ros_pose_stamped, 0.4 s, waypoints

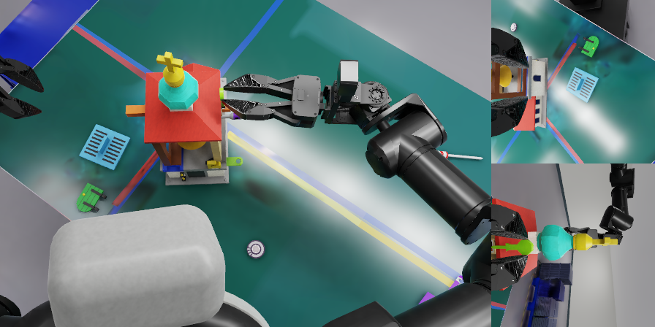R 446 -58 321, 4 100 -1, 100 -4 0, 21. L 428 303 292, 3 -38 -92, 99 10 -1, 39. Camera 78 -111 1114, 29 2 -96, 6 -100 0
right_pose: {position: {x: 0.4463, y: -0.0576, z: 0.3211}, orientation: {x: -0.510, y: -0.493, z: -0.509, w: 0.487}}
right_gripper: {position: 0.0214}
left_pose: {position: {x: 0.4279, y: 0.3025, z: 0.2923}, orientation: {x: 0.657, y: 0.728, z: -0.134, w: 0.143}}
left_gripper: {position: 0.0387}

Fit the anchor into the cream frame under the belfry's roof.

right_pose: {position: {x: 0.4463, y: -0.0576, z: 0.3212}, orientation: {x: -0.514, y: -0.493, z: -0.505, w: 0.488}}
right_gripper: {position: 0.0000}
left_pose: {position: {x: 0.4278, y: 0.3026, z: 0.2922}, orientation: {x: 0.656, y: 0.729, z: -0.134, w: 0.143}}
left_gripper: {position: 0.0385}
